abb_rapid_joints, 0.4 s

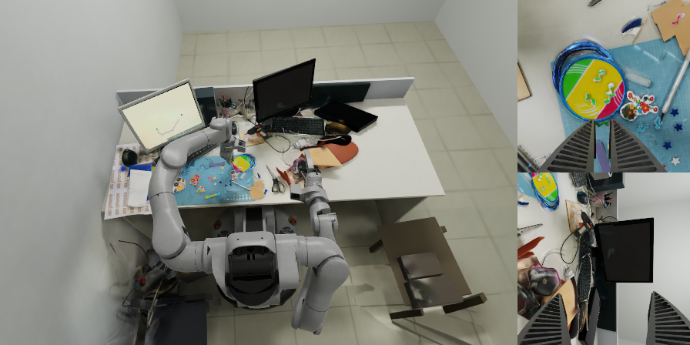R joints -126 13 10 -168 -82 16 56, 439 -240 286, 94 2 -33, 33 2 94, 119. L joints -11 18 120 -66 -32 29 -58, 613 114 49, 7 -2 -100, -98 16 -7, 20. Camera -189 -26 1308, 50 -1 -87, -4 -100 -2
T_ROB_R: MoveAbsJ [-126.1,12.9,10.4,-168.4,-82.1,15.9,55.7], vmax, fine, tool0;
T_ROB_R: g_MoveTo 119.1;
T_ROB_L: MoveAbsJ [-11.0,18.3,120.5,-66.0,-32.1,29.4,-58.2], vmax, fine, tool0;
T_ROB_L: g_MoveTo 20.1;

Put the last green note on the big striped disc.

T_ROB_R: g_MoveTo 119.0;
T_ROB_L: MoveAbsJ [-6.0,8.4,119.5,-53.8,-29.2,23.5,-57.8], vmax, fine, tool0;
T_ROB_L: g_MoveTo 18.7;
